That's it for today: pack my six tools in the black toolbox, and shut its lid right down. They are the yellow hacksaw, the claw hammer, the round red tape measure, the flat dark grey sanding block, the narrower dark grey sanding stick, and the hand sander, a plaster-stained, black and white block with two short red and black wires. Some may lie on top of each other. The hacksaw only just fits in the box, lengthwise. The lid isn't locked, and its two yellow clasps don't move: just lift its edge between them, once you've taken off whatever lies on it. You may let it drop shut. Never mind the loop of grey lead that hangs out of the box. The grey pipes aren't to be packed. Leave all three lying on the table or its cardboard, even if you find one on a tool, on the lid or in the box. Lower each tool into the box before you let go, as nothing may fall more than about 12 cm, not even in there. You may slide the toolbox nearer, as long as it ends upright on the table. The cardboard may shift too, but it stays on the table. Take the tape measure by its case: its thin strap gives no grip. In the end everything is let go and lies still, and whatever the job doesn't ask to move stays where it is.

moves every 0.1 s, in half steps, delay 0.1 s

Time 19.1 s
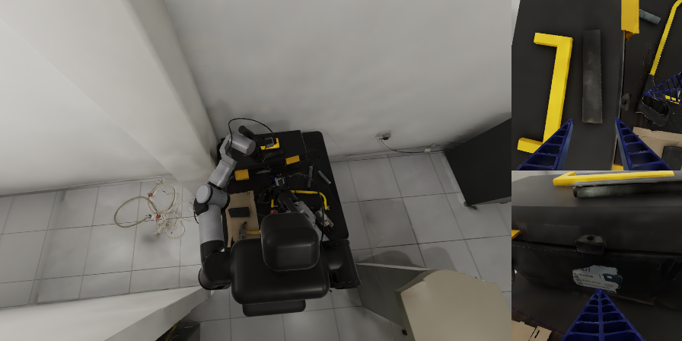C569 R511800352458535583590506543000e580771241 L498770371540589522530510405051e446717298

R488494500e513496516 L502496502
R490494502504498497500 L502498502502502500500
R494496499
hold
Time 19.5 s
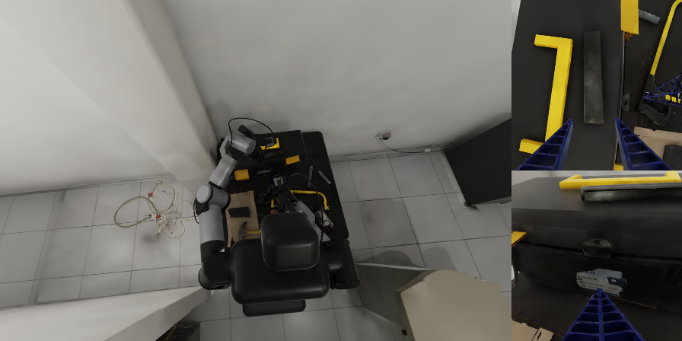C569 R509799352456534583589505545000e581771243 L499770371540589522529510405051e446716298

hold
hold
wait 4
L502504502
L505508503
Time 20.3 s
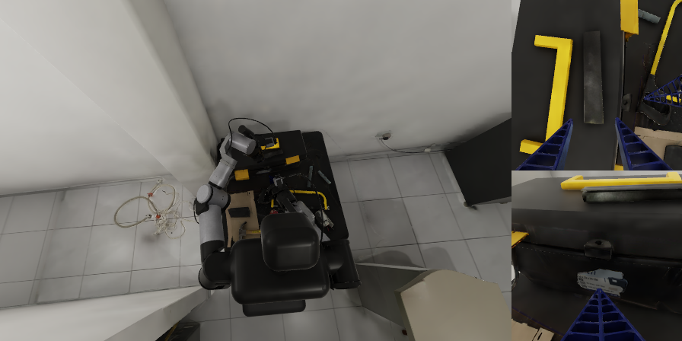C569 R508799352456534583589505545000e581771243 L499770371540589522528511405051e446717298

L505512503
L505512503
L505512503
L506512501
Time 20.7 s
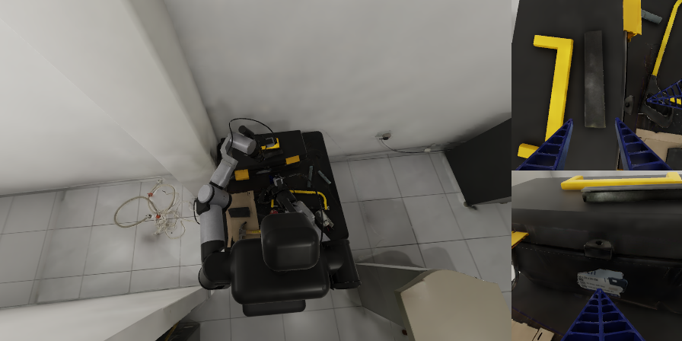C569 R508799352456534583589505545000e581771243 L499772372541589522529511405050e448717298

L506512501
L507512503
L505512503
L505510503
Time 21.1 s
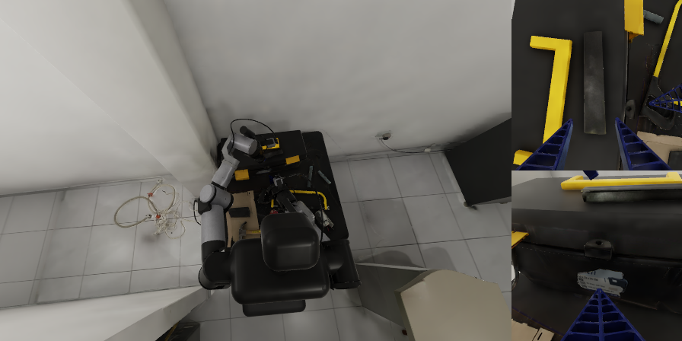C569 R508799352456534583589505545000e581771243 L500774373541589522529511405050e449717298

L504512501
L506512501
L506512501
L504512501
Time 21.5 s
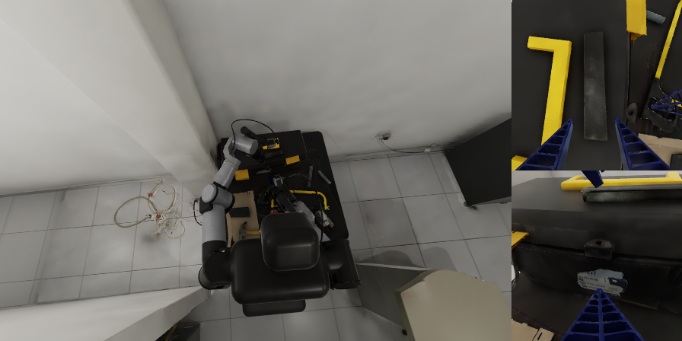C569 R508799352456534583589505545000e581771243 L501777373541589522529511405050e451718298

L505512503
L507512503
L507512503
L505512503
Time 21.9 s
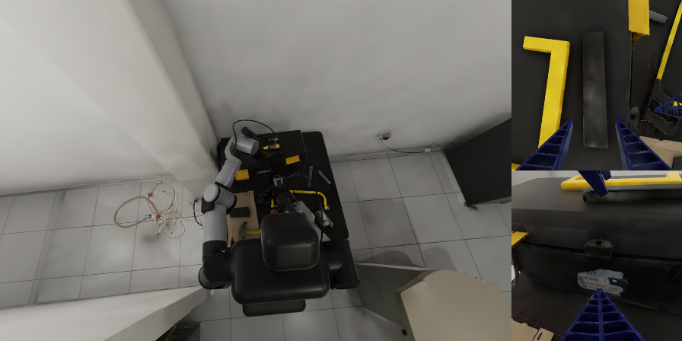C569 R508799352456534583589505545000e581771243 L502779374541589522529511405050e453718298

L504512501
L504506499498500500460
L502502500498500500460e504490501
L502500500500500500463
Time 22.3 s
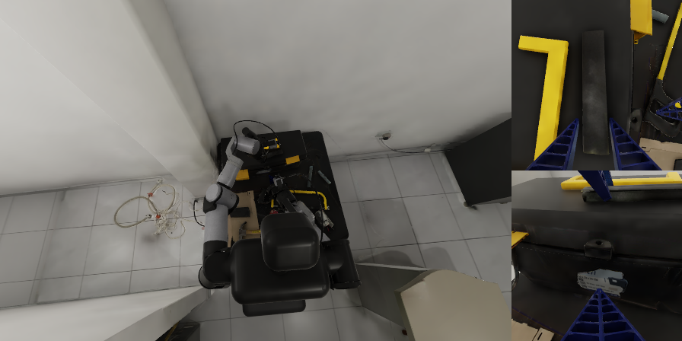C569 R508799352456534583589505545000e581771243 L503781374541589521528510405032e455717298

L494502501500500502474
L498502500500500502474
L500502500500500502474
hold
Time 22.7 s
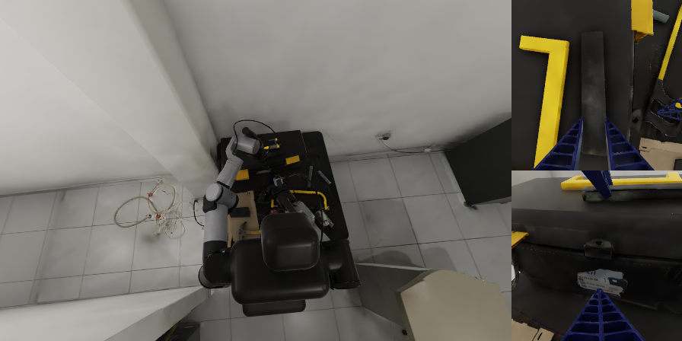C569 R508799352456534583589505545000e581771243 L503781375540589522529510405027e455717299

hold
hold
hold
L498482498
L493466497
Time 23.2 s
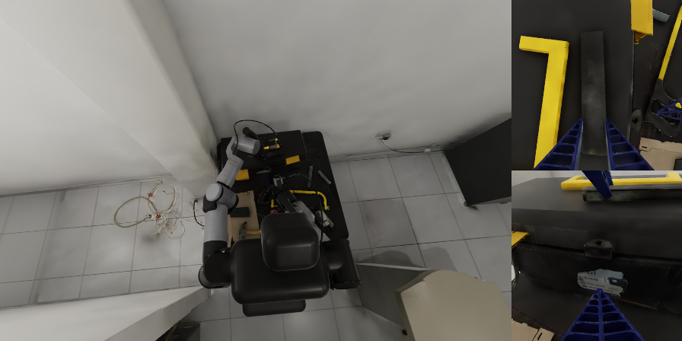C569 R508799352456534583589505545000e581771243 L503780374540589521528510405027e454717298

L466464490502502500490
L446474479502504500490
Re512496508 L434482473500506500490
Re512496510 L462488482
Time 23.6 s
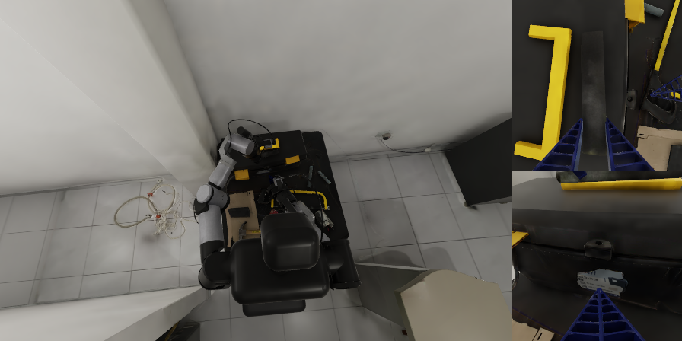C569 R508799352456534583589505545000e581771243 L495774371540589521527511404027e444717298

L462488480502504500490
L450486466500508500490
L435484463500508500490
L462488478
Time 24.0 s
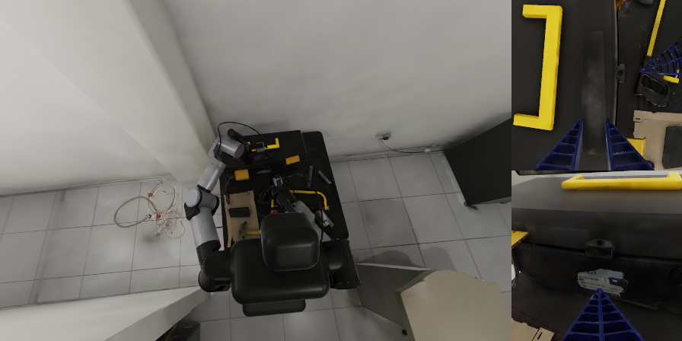C569 R508799352456534583589505545000e582770244 L486772366541589519522510403027e433719295

R498502513 L461488476502504500490
R494504523 L451482466502506500490
R493506528 L437482462502506502490
R495504519e504496526 L463488476
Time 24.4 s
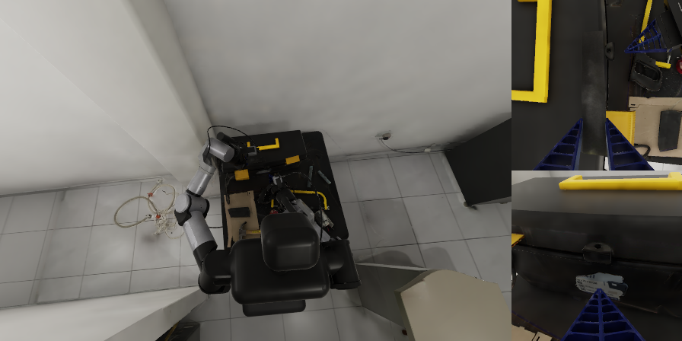C569 R508799355456534583589505545000e581770247 L476769359542589518519511402027e423720290

R492506526e501494532 L468490481
R488508537 L465486476
R491490532 L455490475502502500490
R495474519 L461494476502506500490
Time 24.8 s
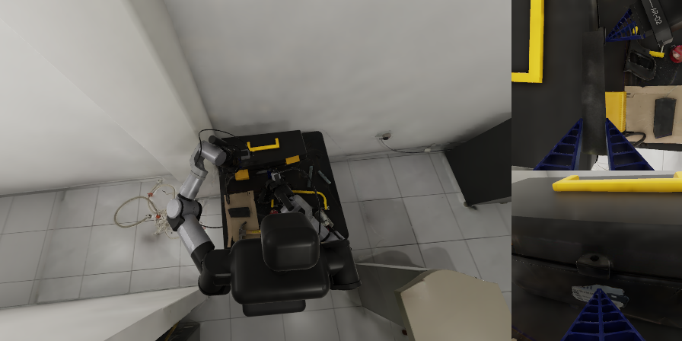C569 R506800360456534583589505545000e581770253 L469767354542589518517512402027e415720286

R498456511 L464500478
R499444506 L466500479500504500490
R494422523507498503500 L464510478
R494418538507500503500 L461518476
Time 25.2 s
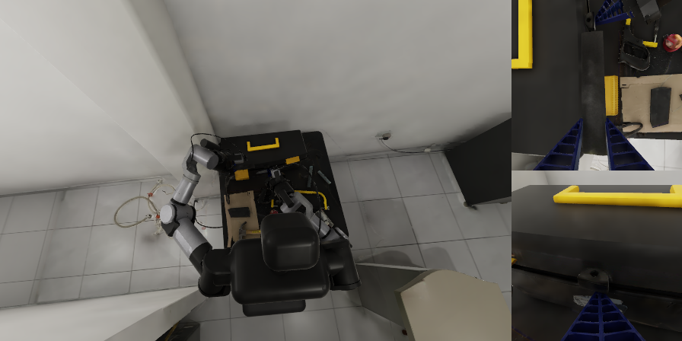C569 R505793362457536583589505545000e582768258 L462767350543589517513512402027e410720281

R497448529 L475514484
R497452529 L485508493502502500490
R496446535 L489504494
R496440537504502499500 L487504494
